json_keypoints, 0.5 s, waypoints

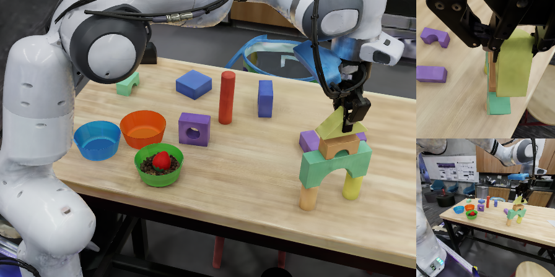R 482 -406 238, -3 -3 -100, -73 -68 5, 36. Camera -498 -585 983, 69 35 -64, 45 -89 0
{"arm": {"points": [485.6, -401.8, 357.5, 502.3, -386.5, 236.4, 461.1, -424.9, 238.9]}}

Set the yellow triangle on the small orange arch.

{"arm": {"points": [487.5, -406.2, 351.4, 494.3, -399.3, 231.4, 479.6, -413.5, 231.5]}}
